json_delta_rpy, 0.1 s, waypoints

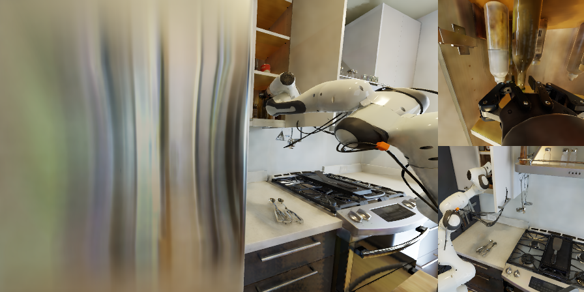R 803 40 716, 93 -36 -2, 36 93 0, 42. Camera -61 706 444, 94 -34 -9, -33 -94 2

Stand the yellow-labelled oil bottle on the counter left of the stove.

{"arm": {"position": {"x": 5.9, "y": -0.2, "z": 18.1}, "rotation": {"roll": 0.0, "pitch": -0.8, "yaw": 0.8}, "grip": 0.47}}
